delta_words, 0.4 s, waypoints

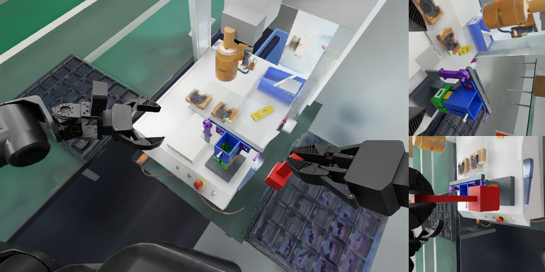R 165 356 125, -53 73 43, -62 1 -79, 10. L -105 515 288, 90 39 18, 21 -2 -98, 94. Camera 711, 0 90 44, 100 0 0

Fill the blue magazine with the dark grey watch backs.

R right 0 tipaway 0 close 10 L right 63 up 51 tipaway 1 ccw 2 tipright 5
